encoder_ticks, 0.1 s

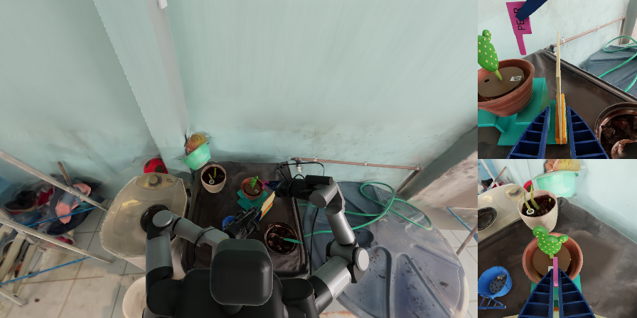R joints -51 -66 0 -103 -96 77 -100, 483 -162 279, 51 66 -55, 77 -63 -5, 5. L joints -81 41 -71 -138 9 79 14, 382 -116 189, 74 -61 -30, -65 -75 -8, 21. Camera -51 -15 1063, 67 0 -75, 2 -100 1
1466,1297,2051,881,961,2927,906,5,1124,2509,1236,481,2155,2947,2206,21

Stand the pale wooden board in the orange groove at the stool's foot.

1442,1304,2090,859,995,2921,943,0,1124,2510,1236,480,2155,2947,2205,22
